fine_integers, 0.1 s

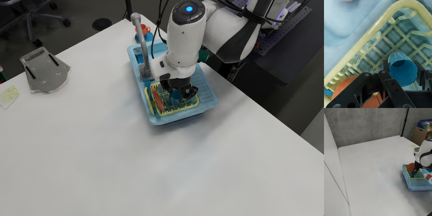R 541 17 86, 0 0 -100, -33 94 0, 40. Camera 818 228 657, -32 -33 -89, -73 68 1
54050,1718,8567,5227,-30958,-50,4046

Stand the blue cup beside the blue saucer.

53304,1735,10014,5199,-30688,-66,1984
